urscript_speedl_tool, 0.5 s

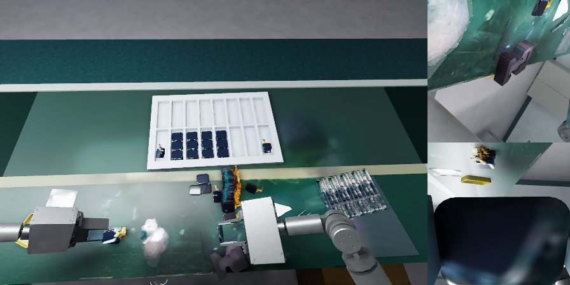R 49 617 10, -90 43 -8, 11 4 -99, 46. L -301 622 18, 84 55 4, 48 -76 43, 53. Camera 770, 3 90 43, 100 -3 0

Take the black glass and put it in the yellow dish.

speedl(in_tool([-0.109, -0.005, 0.074, 0.11, -0.81, 0.10]), a=5) # right
rq_move(121) # right
speedl(in_tool([-0.103, 0.160, 0.180, -0.81, -0.22, 0.62]), a=5) # left
rq_move(88) # left
